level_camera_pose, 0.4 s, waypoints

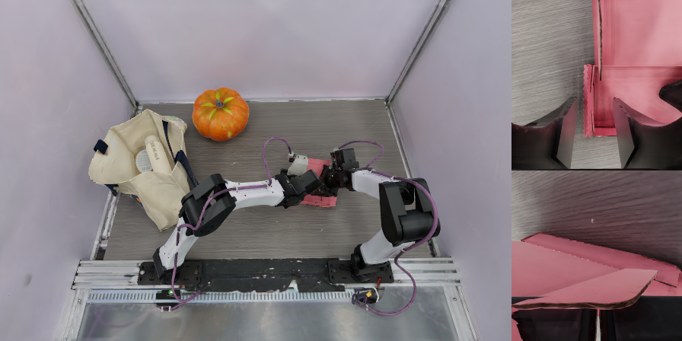R 197 945 455, -41 84 36, 84 50 -21, 0. L 111 928 457, 10 72 69, 99 3 -17, 40. Camera 962, -2 87 50, 100 2 0
R549736364459584536584550479000 L528732364510572569599503483040

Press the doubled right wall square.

R551738362462587533585546476000 L528732364511572568598502482040
